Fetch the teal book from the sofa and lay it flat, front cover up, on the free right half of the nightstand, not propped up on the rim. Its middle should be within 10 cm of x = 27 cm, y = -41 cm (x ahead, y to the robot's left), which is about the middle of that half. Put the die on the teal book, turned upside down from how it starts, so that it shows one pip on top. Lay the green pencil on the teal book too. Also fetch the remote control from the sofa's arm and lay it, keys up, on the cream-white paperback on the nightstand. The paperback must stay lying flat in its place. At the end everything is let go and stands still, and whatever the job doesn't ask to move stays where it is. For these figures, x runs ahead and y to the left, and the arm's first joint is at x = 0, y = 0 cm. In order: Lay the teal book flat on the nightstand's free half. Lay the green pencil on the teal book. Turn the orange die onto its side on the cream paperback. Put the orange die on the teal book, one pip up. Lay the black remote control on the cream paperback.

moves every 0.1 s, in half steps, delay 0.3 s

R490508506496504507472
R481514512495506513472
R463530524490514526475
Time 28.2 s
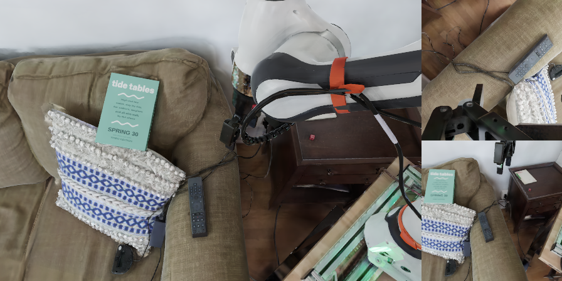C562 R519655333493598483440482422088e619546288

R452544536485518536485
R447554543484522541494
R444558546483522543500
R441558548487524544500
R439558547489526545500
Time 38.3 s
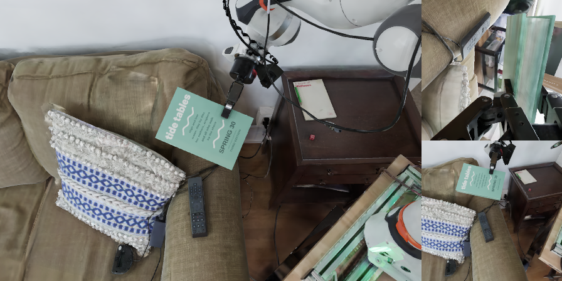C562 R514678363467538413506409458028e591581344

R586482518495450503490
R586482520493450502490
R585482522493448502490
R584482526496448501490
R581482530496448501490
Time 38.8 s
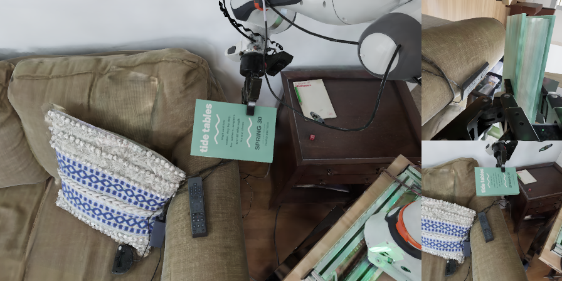C562 R533680366497540408517410460028e590588349

R578482533496446501490e481540510
R576480537496446501490e480538507
R571482538496446501490
R568480541494446501490
R567480545494446501490
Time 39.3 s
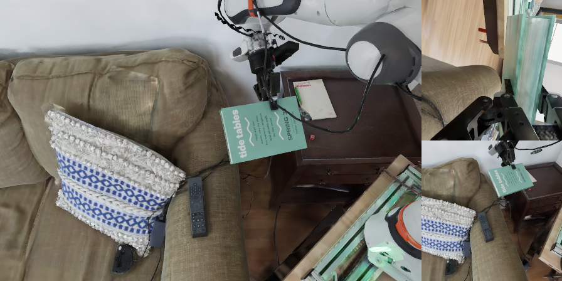C562 R551682373527542413527410465028e588594351

R565478548494446499490
R560478549494448499490
R558478551494448499490
R557478553494450499490
R554480558496450499490
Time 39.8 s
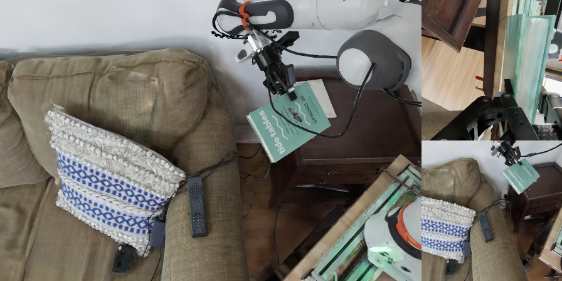C562 R566685385554544428537411473028e585598351

R551484562498450501490
R551484562498450501490
R554484560498450500490
R554478558496450499490
R556472557496450499490
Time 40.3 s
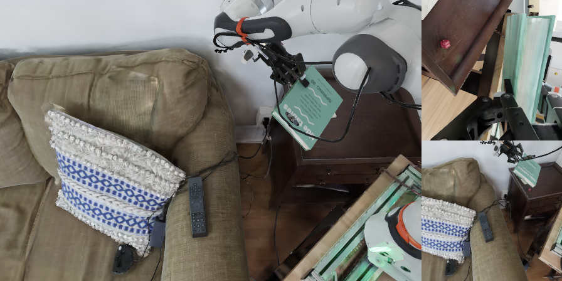C562 R577686399573545449543411484028e583598350

R556468557498452500490
R555466552498454500490
R546464532497466497490
R544464523497470497490
R541466518497474497490
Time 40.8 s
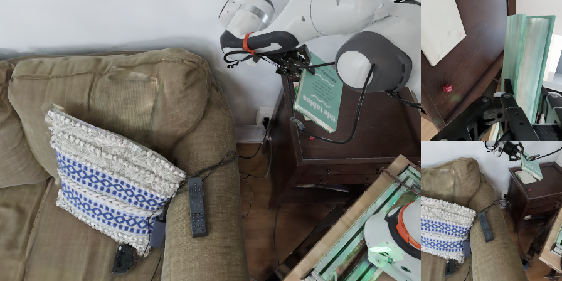C562 R586689415585547475547412495028e584595349

R539468519497474497490
R538468515497478497490
R531468507496484499490
R528468503496486499490
R525466500497488497490
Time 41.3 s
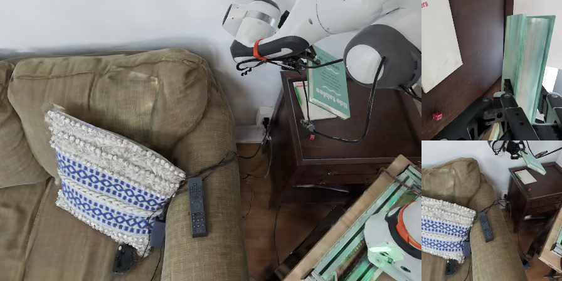C562 R591689423588547490547412502028e585591348

R524466502497486497490
R524466502497488497490
R524468502499488498490
R524468502499490498490
R521466497497492497490
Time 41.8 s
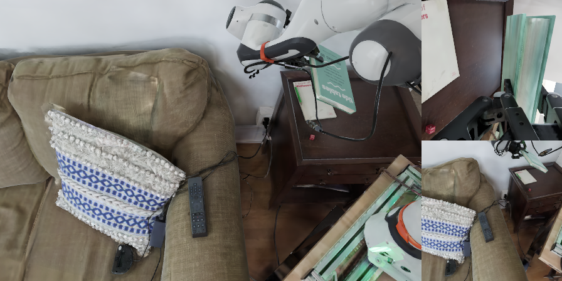C562 R593689426588547495547412505028e587589347

R518466492497494497490
R515466489497496497490
R513466487
R513466489
R513466489
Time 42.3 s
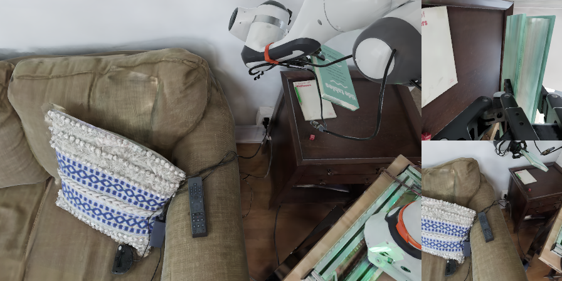C562 R595689428588548499547412507028e588587347

R511468490
R506476491
R502486492
R497496495
R497504497
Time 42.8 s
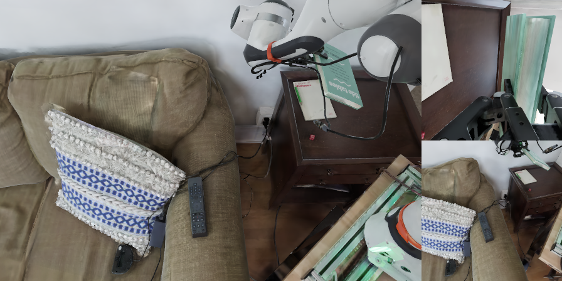C562 R597685427588547499547412508028e588584345

R498506501
R499506504
R499504504
R499504506
R497506503
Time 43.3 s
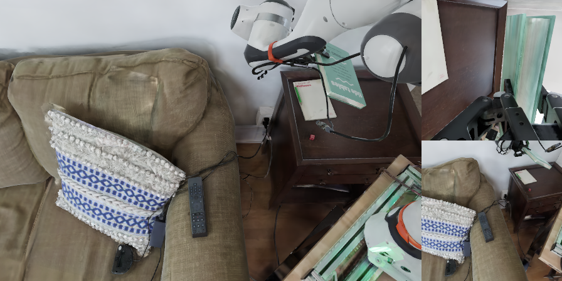C562 R597684426589546500546412509028e588583344

R497506503
R497506503
R497506503
R497504505
R497504505
R497502503
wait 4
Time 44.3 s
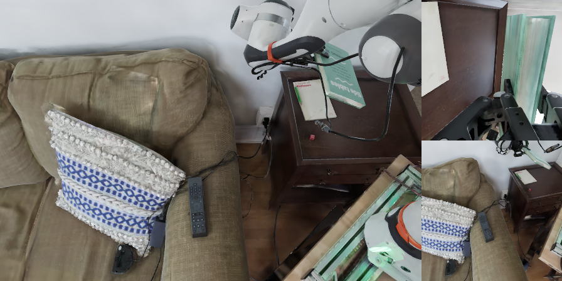C562 R596685427589546500546412508028e588584345

hold
R520508494
R537516490
R563528484
R583538481
R587538480502496500490
R592536477
R591530472502494500490
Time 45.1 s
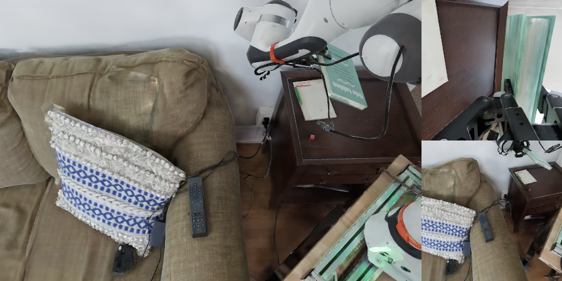C562 R602689426589546498546412508028e590584345

R583522470501494502490
R586520469503494503490
R587520469503494503490
R584520469503494503490
R586522467503494503490
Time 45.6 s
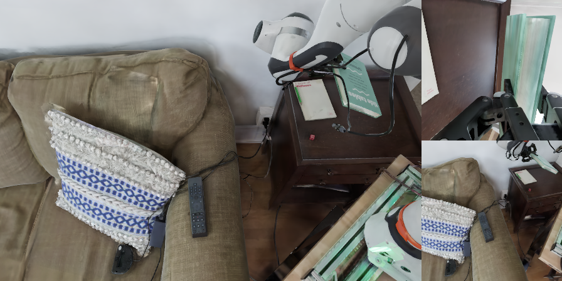C562 R618697424589545499545411509028e594583347

R586524467503494503490
R580522468
R582524468
R584524469
R579522470
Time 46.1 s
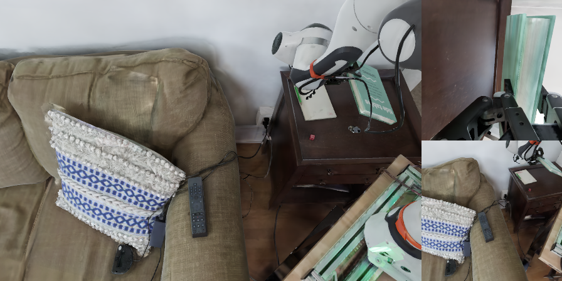C562 R634704421589545501545411508028e599581348

R581528470
R579532471
R570532474
R559538477
R545540482501496502490
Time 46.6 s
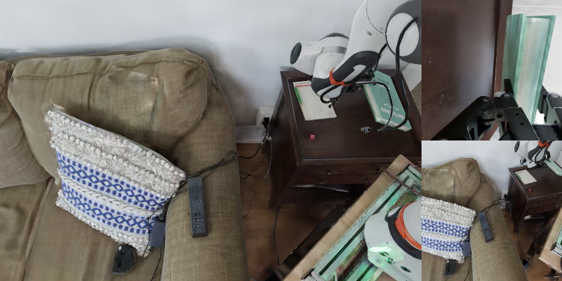C562 R649710418589545502545411508028e603581350

R534538486
R528534488
R521526489
R516522492
R515518495
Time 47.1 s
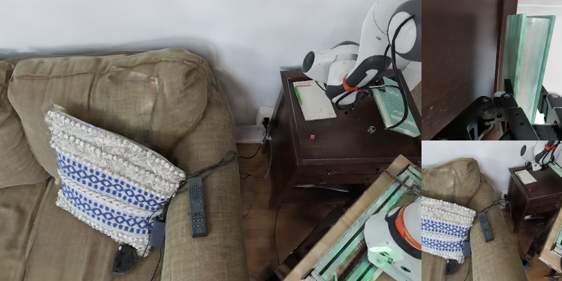C562 R657717416589546503545411509028e606583353

R513518497
R515518497
R515520499
R513520499
R510514500
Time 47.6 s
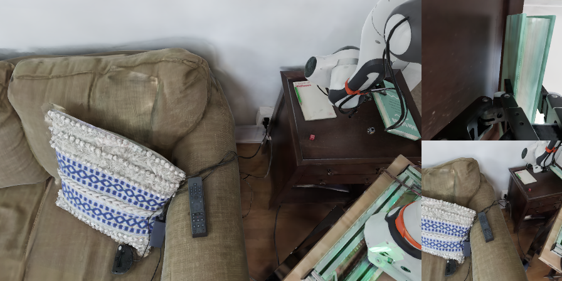C562 R659720415589546503545411509028e606586354

R508510500
R506506501
R506504501
R506502499
R506502499
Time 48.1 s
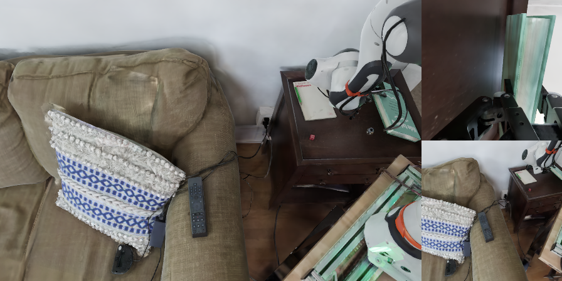C562 R660722415589546503545411509028e606587355

R507502498
R505502495
R501502494
R499500494
R497498495
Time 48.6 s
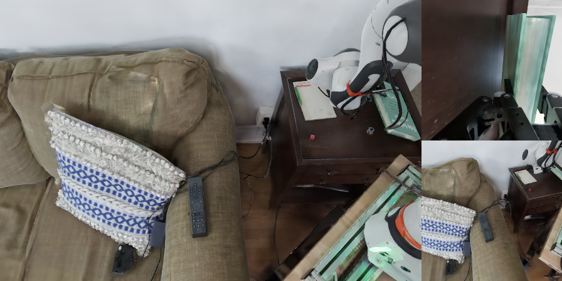C562 R661723416589546504546412509028e606587355

R497498495
R497496497
R496496499
R498496500
R498496500
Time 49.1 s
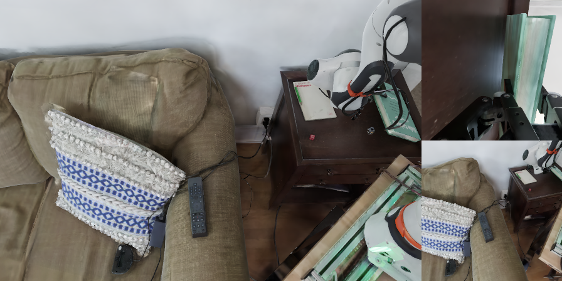C562 R662723415588546504546412509028e607587355

R502500500507500506540
R508506500514502510540
R500524498512504519540
R491544496508504529534
R482552496502504535526
R481554495501502537516
R478542497500502535507
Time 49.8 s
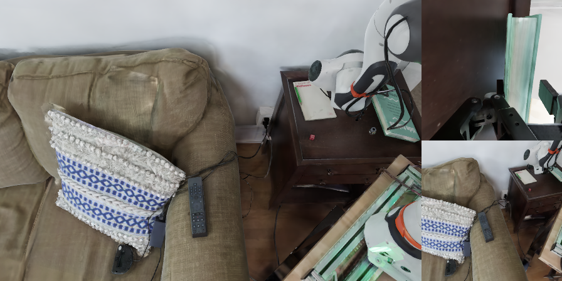C562 R661725415586551506551414504054e608587355

R474530496499502531500
R470514497498502526500
R466504496496500524500
R456494496496500518500
R448486494497502514500
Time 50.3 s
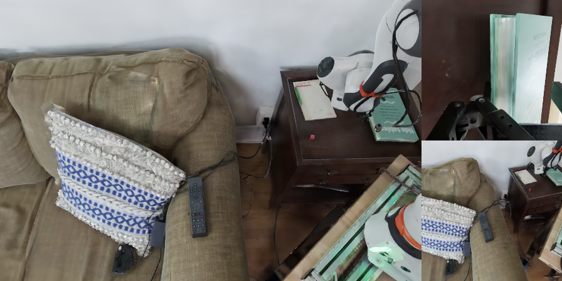C562 R658733415576565506565424503070e612585355

R444470493498504510500
R447458489496504509500
R434462492492504517500
R418470497490502524500
R412480500489502530500
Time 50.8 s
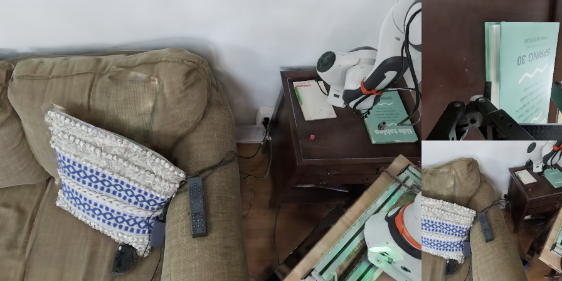C562 R651729416571570508570428503070e613581353

R406494504489502537500
R403504510490500543500
R407512513489500545500
R406514517489500547500
R403514520489500547500
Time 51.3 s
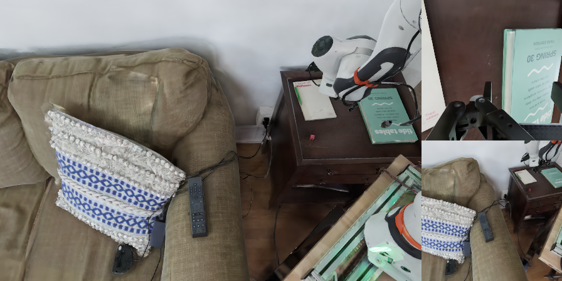C562 R635723419561579507579439507070e615575349

R402514524491500545500
R398514529493498546500
R396514531493498546500
R400514532493498546500
R402516532494498544500
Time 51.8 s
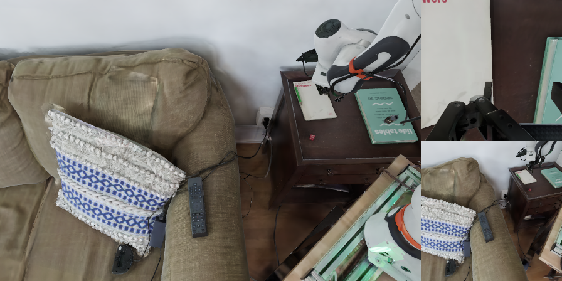C562 R619724421540592504591460511070e619574348

R410518534494500542500
R418524532495500538500
R427526530494500535500
R438526528495502532500
R446526526495502528500e548542532
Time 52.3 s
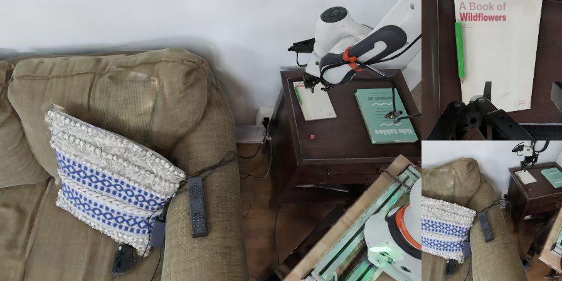C562 R604722424520598502597480516070e624574349

R453524526496504524500e548540530
R457522525497504522500
R465522525497502520500
R467520525498500518500
R468518523498500518500
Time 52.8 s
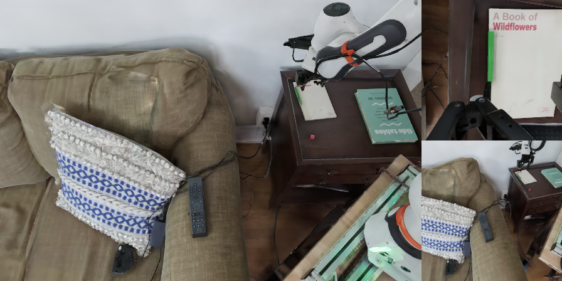C562 R596723426509600501598491516070e628576351

R470518522498502516500e542538522
R475518521499502514500e538536521
R481518520499504512500
R488518518498506510500
R488516518498506508500
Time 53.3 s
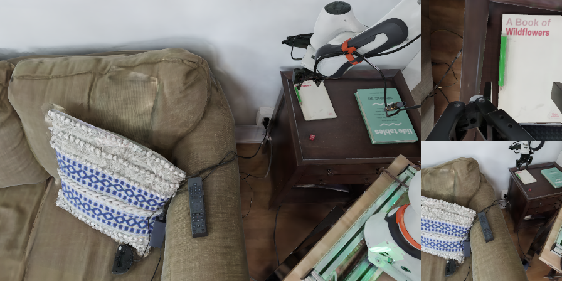C562 R592724427504600500598496519070e631578352

R486514515498506508500
R488514516498506508500
R491514512499506506500
R496512509499504504500
R497508505
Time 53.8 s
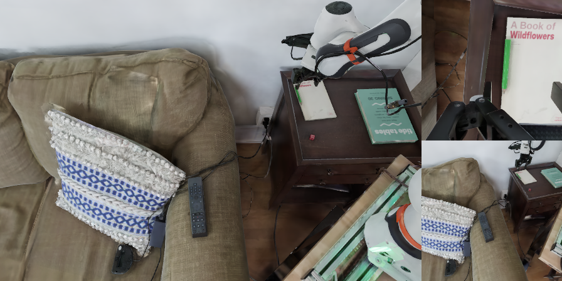C562 R591724428502600500598498518070e634580353

hold
hold
R500494498
R503494497
R505496497
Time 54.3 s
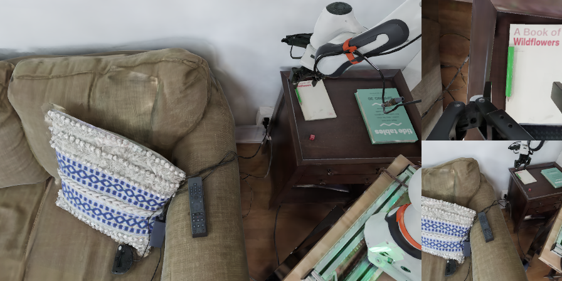C562 R590726430499600500599501516070e635583355

R505496497
R505496497
R505496497
R505496497
R505496497
R502512499500502500462
R500532498500502500462
R499546498500502500465
R496556499500502500474
R491558502500502502484e504546528
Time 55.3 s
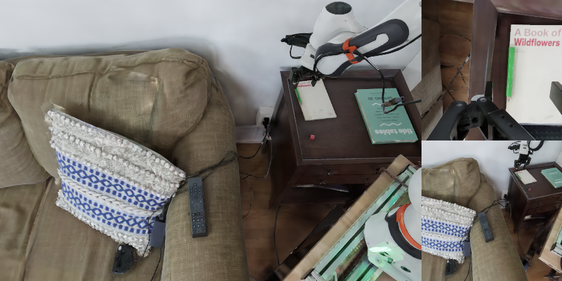C562 R591726430500600500599500516058e635583355

R486554509501502502494e506546526
R484548515
R484538517503502505500
R484534517502502507500
R486532515502500507500
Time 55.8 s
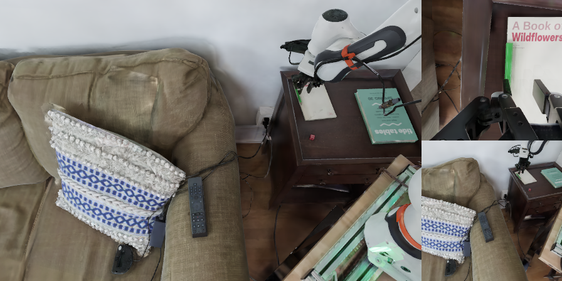C562 R592733428502600499599498515032e635586357

R487534513502500507500
R487536513503500505500
R487532513503500505500
R487528513503500505500e505528514
R489522514503500505500e505524512
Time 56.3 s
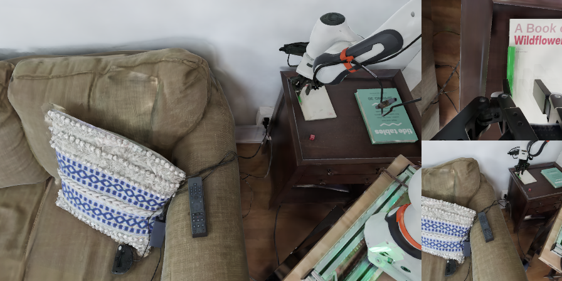C562 R591736428502600498599498515032e636589358

R487520513503502505500
R487518511502502507500
R487518511502500507500
R487516509502500507500
R490512506
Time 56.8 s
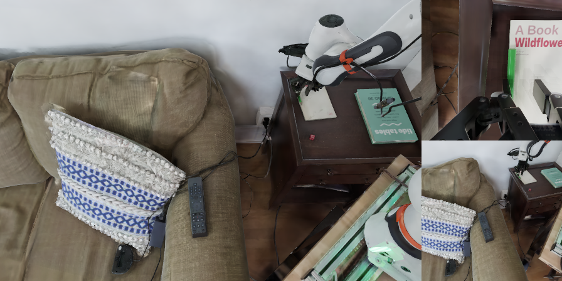C562 R592737429502600499599498515032e636591359

R495506503
hold
hold
hold
hold
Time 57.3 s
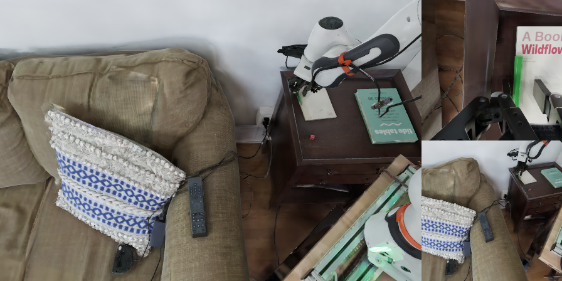C562 R590739430500600500599500514032e636593360

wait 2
R500500498500500500468
R499500498500500500468
R499500498500500500470
R497500495498500500480
R497502495498500500490
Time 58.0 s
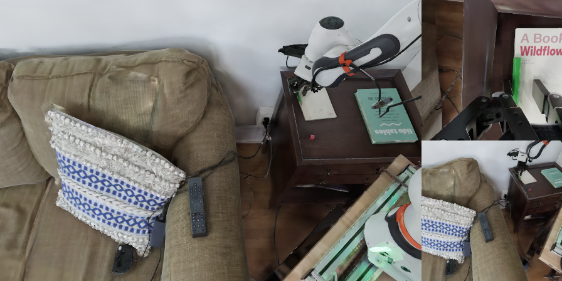C562 R590739430500600500599500514020e637593360

R499500496498500500493
R499500496498500500493
R499500496498500500493
R499500496
R501500496
R501500496
R501500496
R501474496
R501448496
R508428494500512500493
R523414491502524500493
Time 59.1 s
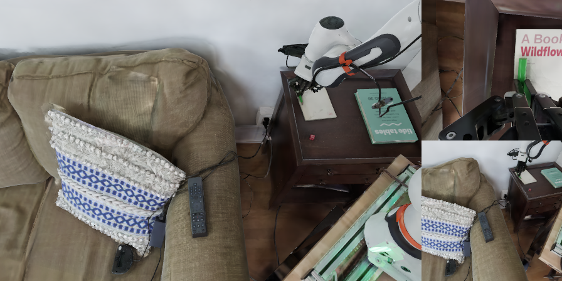C562 R590739430499600500599501514007e637592360

R537428484502540500493
R544446478501550502493
R543466475503556505493
R540476479505558505493
R540482481507560506493
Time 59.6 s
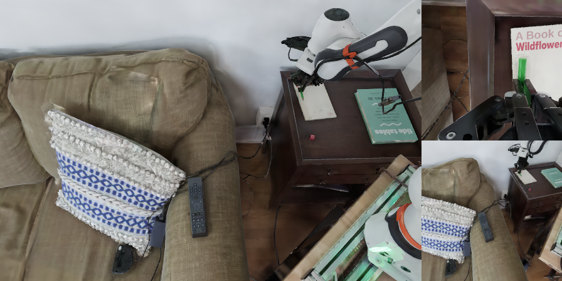C562 R591731429498600500600502500007e638587357

R541482483507562506493
R541480485507562506493
R542478487507562506493
R542476489507560506493
R542476489507560506493
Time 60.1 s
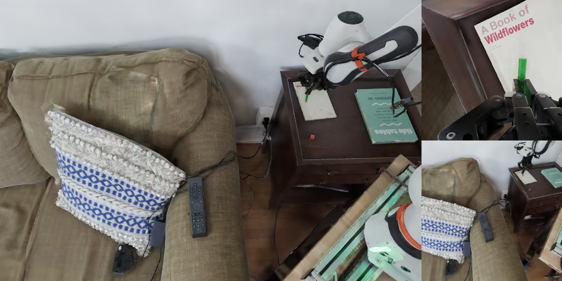C562 R596731425494600501594506466007e640583354

R542476489507560504493
R542476489507562504493
R542476489507562504493
R539474491505562503493
R537474490505560503493
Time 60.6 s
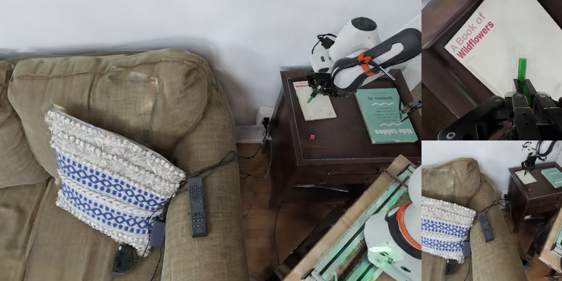C562 R602731422491599505575510435007e640580352

R537474492505560503493
R537474492507560504493
R537474492507560504493
R537474492505560503493
R537474492505560503493
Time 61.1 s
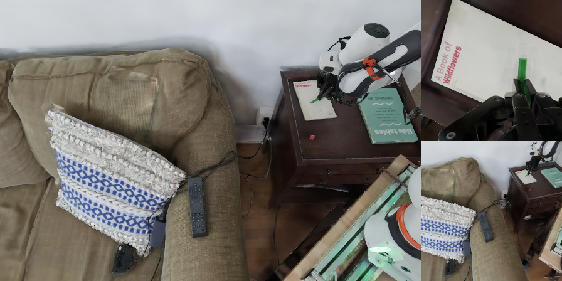C562 R608731419489599508547512412007e640577350

R538472495505560503493
R538474495505560505493
R538474495505560505493
R539474493503560505493
R541474493503560505493
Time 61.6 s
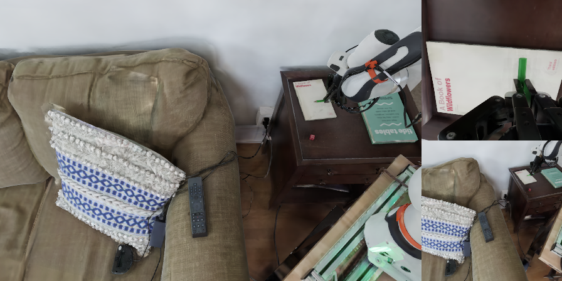C562 R613731417489599510516512402007e639576349

R540472495503560505493
R540472495503560505493
R541474493503560505493
R541474493503560505493
R543474494503560505493
